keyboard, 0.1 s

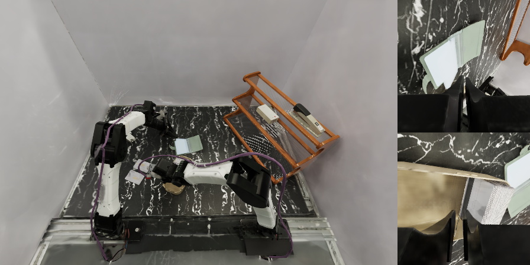R -87 768 350, -25 83 50, 9 -49 87, 11. L -121 739 560, 75 64 17, 63 -77 15, 0. Camera 812, 1 79 62, 100 -1 0

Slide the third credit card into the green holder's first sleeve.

R> r1 w1 k1 e2 j1 x1
